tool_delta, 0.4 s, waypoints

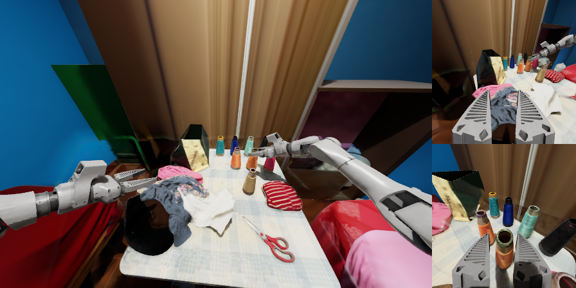R 256 509 658, -51 59 63, 78 0 63, 76. L -293 399 353, 49 46 74, 83 0 -55, 76. Base. Camera 658, 0 56 83, 100 0 0

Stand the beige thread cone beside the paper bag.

R532485437501503498501 L500500500500500500501 B500500500
